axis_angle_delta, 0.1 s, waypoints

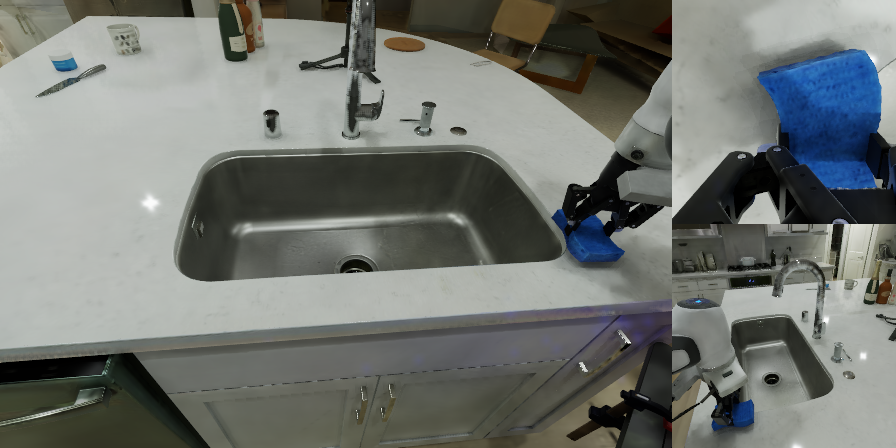R 405 -215 29, 0 -1 -100, 85 53 0, 54. Camera 435 439 464, 49 -53 -69, -72 -70 3

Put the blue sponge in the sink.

position: 1.3 0.4 4.2; rotation: 0.85 0.53 -0.05 0.8; gripper: 1.5
